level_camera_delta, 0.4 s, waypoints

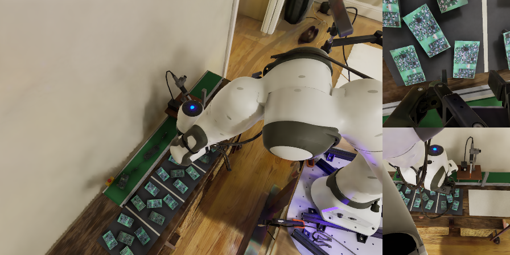R -36 931 470, -12 99 12, -74 -1 -67, 57. Camera 993, 0 86 51, 100 0 0

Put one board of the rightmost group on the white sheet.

R496524503500500500499
